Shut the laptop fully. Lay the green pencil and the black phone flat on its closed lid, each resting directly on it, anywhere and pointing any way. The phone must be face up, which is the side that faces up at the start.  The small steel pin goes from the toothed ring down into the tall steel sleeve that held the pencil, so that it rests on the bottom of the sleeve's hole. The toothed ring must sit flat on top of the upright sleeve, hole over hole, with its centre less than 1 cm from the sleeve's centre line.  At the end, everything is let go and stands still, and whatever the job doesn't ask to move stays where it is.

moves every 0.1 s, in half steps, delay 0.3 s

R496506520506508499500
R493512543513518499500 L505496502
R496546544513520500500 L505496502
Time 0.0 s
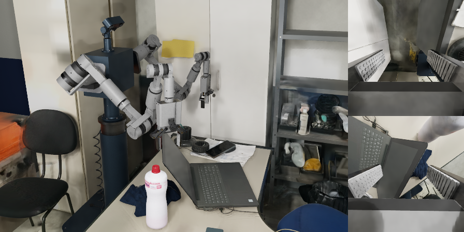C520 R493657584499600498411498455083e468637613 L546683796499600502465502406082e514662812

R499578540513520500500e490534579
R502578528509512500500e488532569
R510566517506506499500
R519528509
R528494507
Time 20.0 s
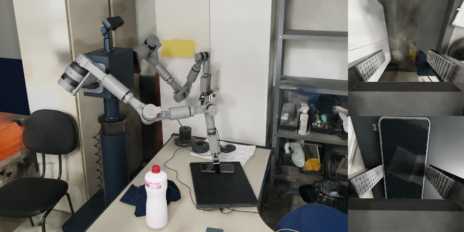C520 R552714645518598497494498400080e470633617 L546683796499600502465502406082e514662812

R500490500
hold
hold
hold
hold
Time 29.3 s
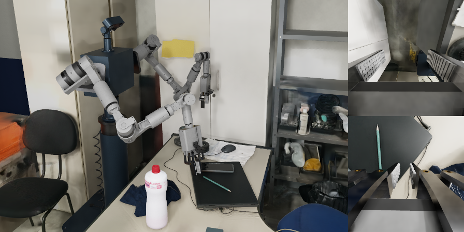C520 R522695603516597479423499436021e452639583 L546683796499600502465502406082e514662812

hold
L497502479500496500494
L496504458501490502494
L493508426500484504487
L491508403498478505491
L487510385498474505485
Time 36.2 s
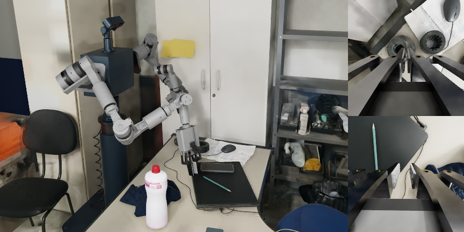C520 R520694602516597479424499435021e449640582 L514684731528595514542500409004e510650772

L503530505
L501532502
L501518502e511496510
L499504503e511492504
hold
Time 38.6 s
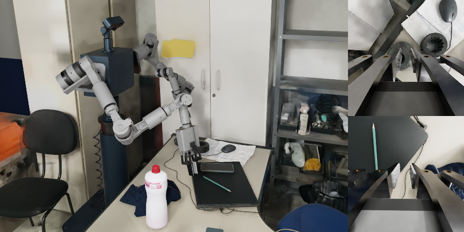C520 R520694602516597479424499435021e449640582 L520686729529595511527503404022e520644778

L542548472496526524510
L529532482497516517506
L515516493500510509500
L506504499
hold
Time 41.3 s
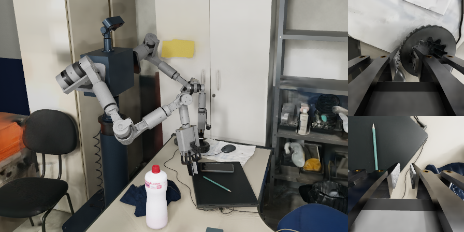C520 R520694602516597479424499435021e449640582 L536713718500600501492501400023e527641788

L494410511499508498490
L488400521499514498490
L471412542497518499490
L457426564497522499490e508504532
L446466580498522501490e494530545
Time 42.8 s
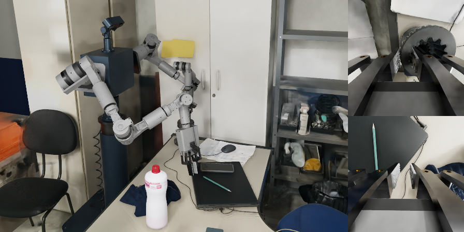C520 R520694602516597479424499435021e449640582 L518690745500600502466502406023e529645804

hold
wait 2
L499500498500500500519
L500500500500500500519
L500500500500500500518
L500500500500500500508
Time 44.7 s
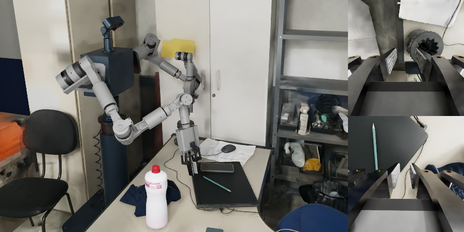C520 R520694602516597479424499435021e449640582 L521676752500600501465501406040e532641803

L528486547
L514494525
L505498506e496508500
Le495508494
hold
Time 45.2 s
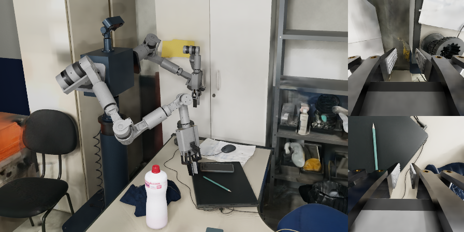C520 R520694602516597479424499435021e449640582 L532671770500600501466501406040e535638819

hold
hold
hold
hold
hold
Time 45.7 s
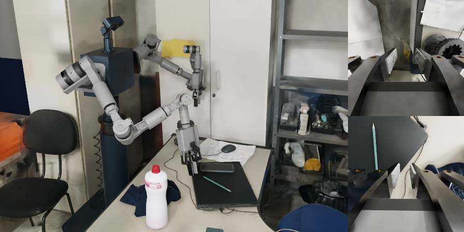C520 R520694602516597479424499435021e449640582 L532670771500600501466501406040e535639820

hold
hold
hold
hold
hold
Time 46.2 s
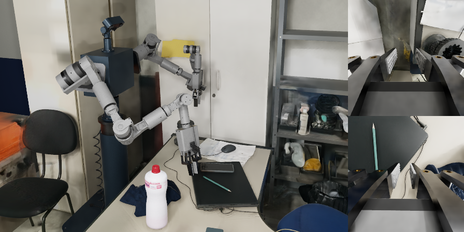C520 R520694602516597479424499435021e449640582 L532670771500600501466501406040e535639820

hold
hold
hold
hold
hold
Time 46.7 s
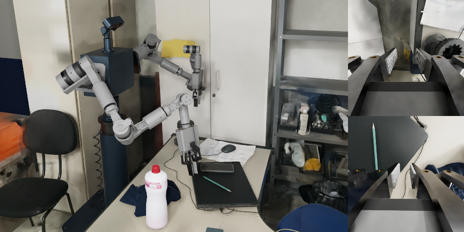C520 R520694602516597479424499435021e449640582 L532670771500600501466501406040e535639820

done
